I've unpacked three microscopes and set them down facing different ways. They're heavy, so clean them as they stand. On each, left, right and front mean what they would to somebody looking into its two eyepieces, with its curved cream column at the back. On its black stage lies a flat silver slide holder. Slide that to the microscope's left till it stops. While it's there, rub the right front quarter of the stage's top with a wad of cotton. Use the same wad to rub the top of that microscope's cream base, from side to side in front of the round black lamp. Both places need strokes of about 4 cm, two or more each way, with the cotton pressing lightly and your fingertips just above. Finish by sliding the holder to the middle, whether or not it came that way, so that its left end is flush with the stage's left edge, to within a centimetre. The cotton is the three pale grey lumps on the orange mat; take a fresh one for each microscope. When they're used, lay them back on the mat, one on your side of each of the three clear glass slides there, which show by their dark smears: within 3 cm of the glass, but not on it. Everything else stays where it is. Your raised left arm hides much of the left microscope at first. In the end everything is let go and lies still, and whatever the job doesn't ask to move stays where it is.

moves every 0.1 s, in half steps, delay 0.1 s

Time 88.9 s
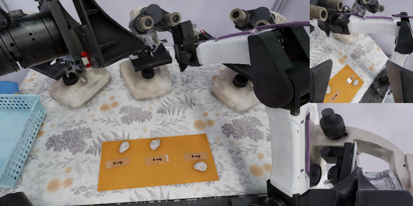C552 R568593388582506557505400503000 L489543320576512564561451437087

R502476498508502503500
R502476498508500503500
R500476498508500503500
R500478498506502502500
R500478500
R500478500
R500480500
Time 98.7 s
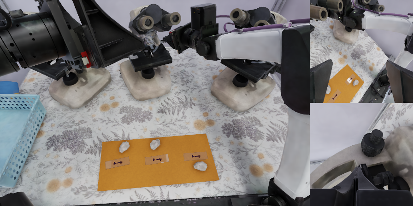C552 R510597404465538586539589476000 L489543320576512564561451437087

R446526462484458501500
R445524458486462499500
R447524459486466501500
R447524459484466499500
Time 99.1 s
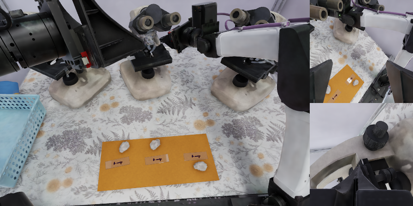C552 R506597403455538581540589480000 L489543320576512564561451437087

R454524463484470499500
R454524463486474499500
R454522463486480499500
R452522463488482499500
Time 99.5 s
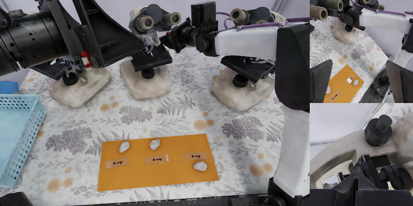C552 R505597402452539578541589481000 L489543320576512564561451437087

R450522463488482499500
R450522463488482499500
R450522463488482499500
R452522463488482499500
R452522463488482499500
R458522465488484499500
R470520470488486497500
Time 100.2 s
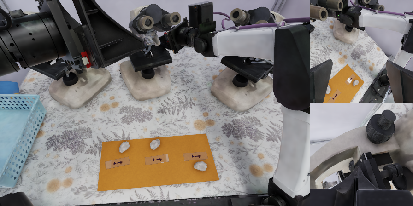C552 R501597400449539577541589482000 L489543320576512564561451437087

R483520477488490497500
R483520477488490497500
R485520477490490497500
R485520477490490499500
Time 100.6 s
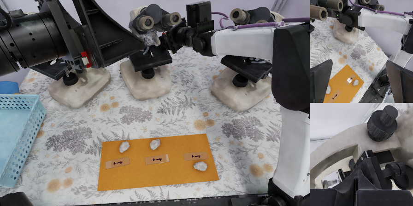C552 R501597400449540576541589481000 L489543320576512564561451437087

R485520477492490499500
R485520479492490499500
R485520477492490499500
R485520477492490499500
R485520479492490499500
R485520479492490499500
R485520477492490499500
R485520477492490499500
R491508479498490502500
R497496482502490504500
R501486484508490506500
R507476486514490507500
R519474489516506505500
